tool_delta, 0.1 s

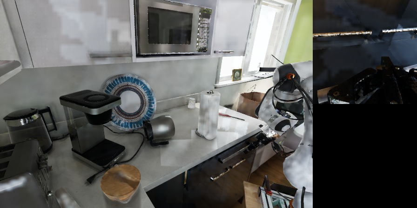R 601 659 830, -57 81 8, -66 -40 -64, 0. Camera 568, 0 36 93, 100 0 0

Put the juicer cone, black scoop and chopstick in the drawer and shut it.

R477485509502500501500
